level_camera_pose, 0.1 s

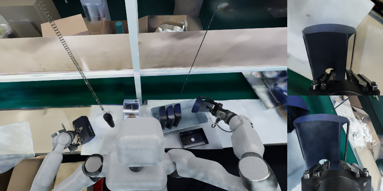R 441 929 494, -15 63 76, 34 -69 64, 24. L -518 1075 353, -15 86 48, -84 14 -52, 24. Camera 1183, -2 85 52, 100 2 0
R610732373485563576534431564024 L370769338485586548416514448024

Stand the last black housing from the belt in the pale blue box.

R603733375482559578560444557000 L370769338485586548416514448000
